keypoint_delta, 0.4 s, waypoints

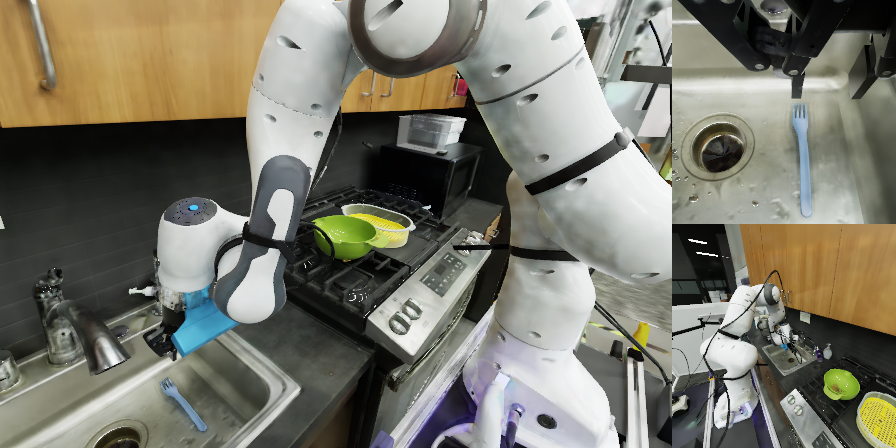R -261 522 491, -20 96 17, 63 0 78, 40. Camera 727, 4 41 91, 100 -9 0

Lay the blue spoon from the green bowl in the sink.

R499501500495501497501501504
